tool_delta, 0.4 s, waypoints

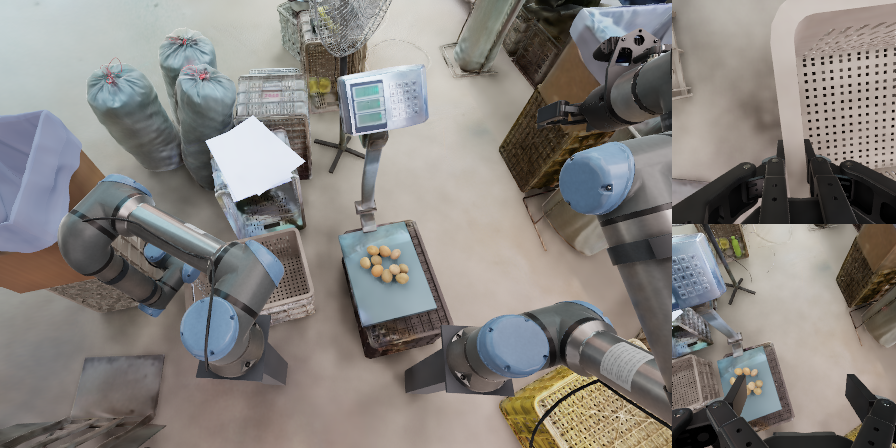R 444 511 491, 4 86 51, 100 0 -7, 87. L -620 1433 496, 0 100 1, 98 0 17, 18. Camera 1708, 1 88 47, 100 -1 0

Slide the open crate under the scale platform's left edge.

L434633500500500502482
